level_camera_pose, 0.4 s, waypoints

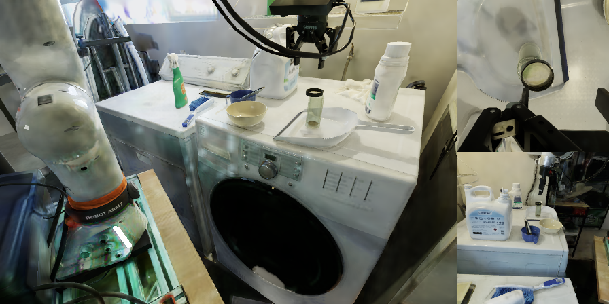R 219 164 667, 7 99 9, -68 -2 73, 73. Camera 357, -4 56 83, 100 7 0
R555541417507599509432498573073

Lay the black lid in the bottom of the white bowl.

R560542414506600506430500572072
